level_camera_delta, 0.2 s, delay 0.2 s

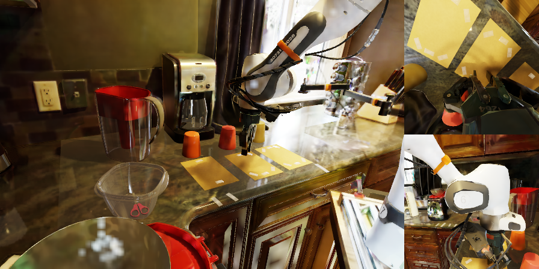R 180 377 786, 1 100 -2, -46 -1 -89, 32. Camera 416, 1 37 93, 100 -4 0

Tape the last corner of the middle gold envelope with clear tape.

R456497353502526500499
